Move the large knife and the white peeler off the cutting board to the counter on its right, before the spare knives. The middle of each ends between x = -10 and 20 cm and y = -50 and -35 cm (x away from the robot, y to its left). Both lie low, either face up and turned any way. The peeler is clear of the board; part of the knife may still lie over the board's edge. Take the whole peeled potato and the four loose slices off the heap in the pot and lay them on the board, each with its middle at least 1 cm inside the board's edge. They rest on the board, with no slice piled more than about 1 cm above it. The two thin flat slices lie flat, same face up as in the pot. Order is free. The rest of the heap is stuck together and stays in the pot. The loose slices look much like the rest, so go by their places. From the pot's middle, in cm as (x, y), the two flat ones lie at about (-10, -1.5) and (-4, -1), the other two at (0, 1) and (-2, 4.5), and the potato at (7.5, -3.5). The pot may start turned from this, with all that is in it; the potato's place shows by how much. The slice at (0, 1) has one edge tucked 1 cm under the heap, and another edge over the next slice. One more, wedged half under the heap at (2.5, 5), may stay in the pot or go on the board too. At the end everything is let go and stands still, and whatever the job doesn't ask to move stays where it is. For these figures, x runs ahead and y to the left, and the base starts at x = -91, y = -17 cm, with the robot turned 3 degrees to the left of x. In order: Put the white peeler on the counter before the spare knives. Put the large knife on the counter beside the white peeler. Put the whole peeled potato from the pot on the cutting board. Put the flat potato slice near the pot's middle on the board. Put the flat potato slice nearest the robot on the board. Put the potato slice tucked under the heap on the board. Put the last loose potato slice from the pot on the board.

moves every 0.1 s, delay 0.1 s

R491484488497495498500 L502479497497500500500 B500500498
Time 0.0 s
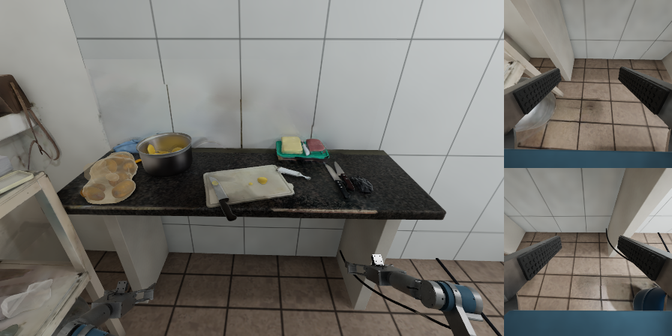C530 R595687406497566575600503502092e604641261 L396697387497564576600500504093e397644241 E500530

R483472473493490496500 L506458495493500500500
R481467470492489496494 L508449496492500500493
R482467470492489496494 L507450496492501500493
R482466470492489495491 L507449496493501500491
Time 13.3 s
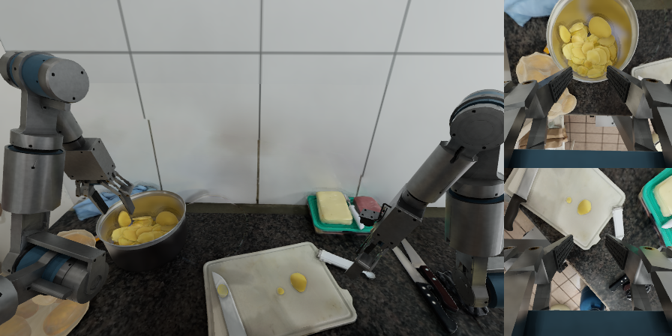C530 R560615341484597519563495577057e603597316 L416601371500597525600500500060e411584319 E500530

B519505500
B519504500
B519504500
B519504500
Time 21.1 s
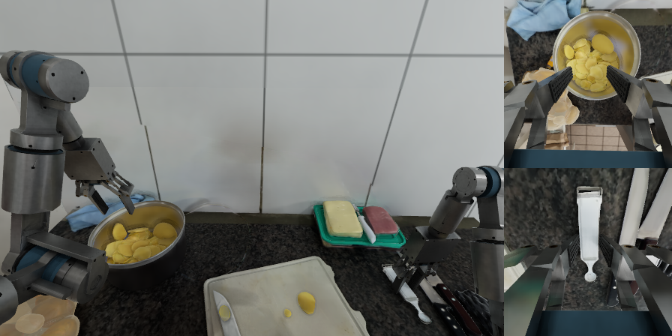C530 R599653353499600505600500509035e610619297 L409600369500597525600500501060e404582317 E500530

R500503500
R500503500
R500500500
R500500500
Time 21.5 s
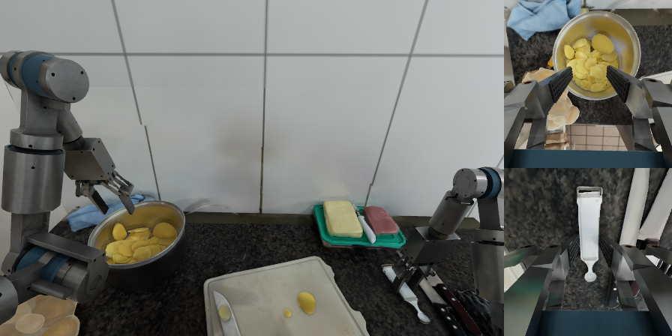C530 R599653353499600506600501509035e610619297 L409600369500597525600500501060e404582317 E500530

R500500500
R500498500
R500498499
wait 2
R500499500500500500514
R500499500500500500514
R500500500500500500512
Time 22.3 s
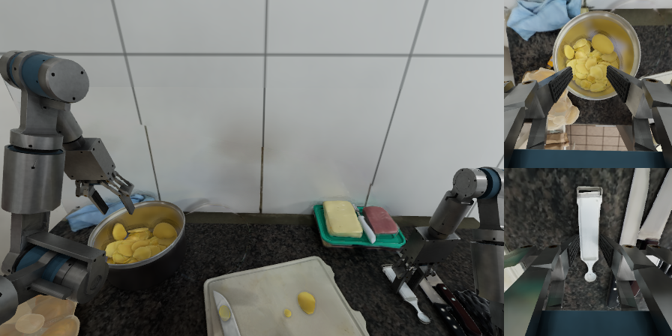C530 R599653353499600506600501509039e610619297 L409600369500597525600500501060e404582317 E500530

hold
hold
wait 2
R500494500
R500489500
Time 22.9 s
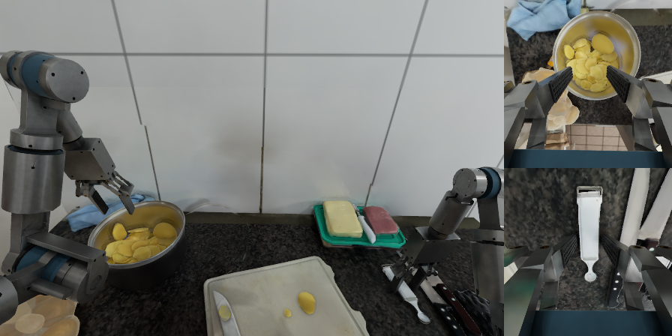C530 R599653353499600506600501509046e610619297 L409600369500597525600500501060e404582317 E500530

R500480500
R500472500
R484470493500498500506
R468472486499496500506
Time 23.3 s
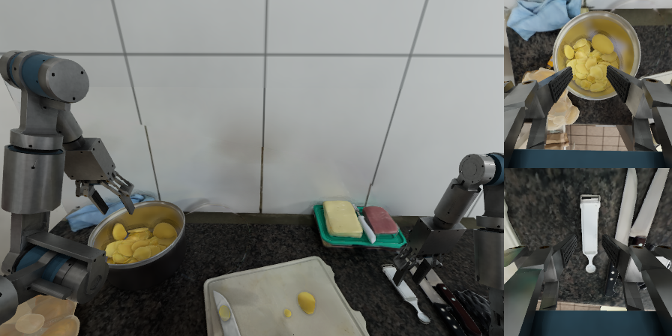C530 R598644352499600506600501510046e609614302 L409600369500597525600500501060e404582317 E500530

R462474483499494500508
R462474483499494500505
R461473483499494499507
R464473482499493499506
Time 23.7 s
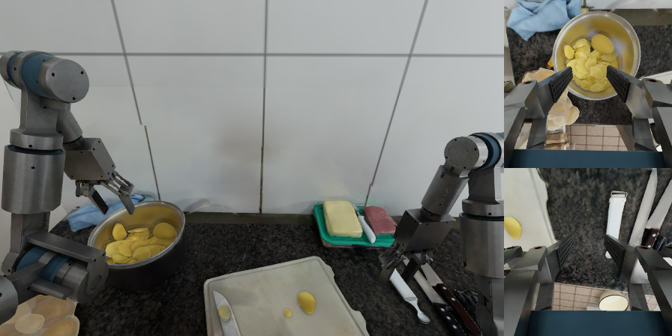C530 R582633345499600504599501516053e606607308 L409600369500597525600500501060e404582317 E500530

R464473483500493499508
R464473483500493499506
R479484491500495500500
R494495497
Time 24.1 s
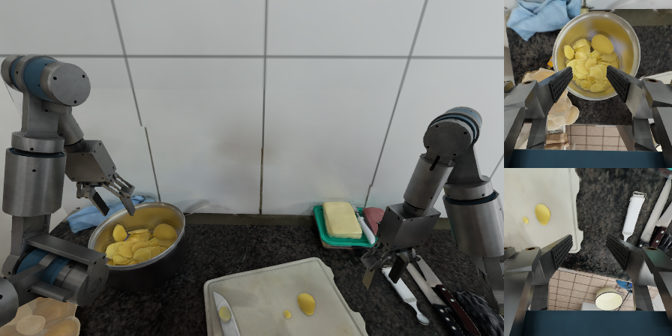C530 R573627340500600503597500523060e612600317 L414604373500597525600500501060e409587320 E500530

hold
L500502500
L500502500
hold
R494502500e495501501
R477509497498500500500e482505501
R455518492497499499500e466510500
